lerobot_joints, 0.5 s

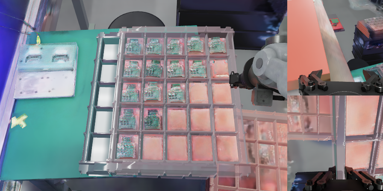R joints 77 25 -143 97 -53 28 -15, 502 -442 59, 39 3 -92, 6 100 6, 20. L joints 35 75 -7 -115 -135 26 33, 416 321 545, 77 -25 -59, -29 -96 2, 89. Camera 7 -195 902, 48 3 -87, 0 -100 -3
{"right_j1.pos": 77.2, "right_j2.pos": 24.8, "right_j3.pos": -142.8, "right_j4.pos": 97.4, "right_j5.pos": -52.8, "right_j6.pos": 27.9, "right_j7.pos": -14.8, "right_grip.pos": 22, "left_j1.pos": 34.6, "left_j2.pos": 74.6, "left_j3.pos": -7.5, "left_j4.pos": -115.0, "left_j5.pos": -135.4, "left_j6.pos": 25.7, "left_j7.pos": 33.5, "left_grip.pos": 100}

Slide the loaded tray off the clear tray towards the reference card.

{"right_j1.pos": 78.6, "right_j2.pos": 25.4, "right_j3.pos": -145.5, "right_j4.pos": 95.9, "right_j5.pos": -53.3, "right_j6.pos": 27.2, "right_j7.pos": -12.6, "right_grip.pos": 0, "left_j1.pos": 34.6, "left_j2.pos": 74.6, "left_j3.pos": -7.5, "left_j4.pos": -115.0, "left_j5.pos": -135.4, "left_j6.pos": 25.7, "left_j7.pos": 33.5, "left_grip.pos": 100}
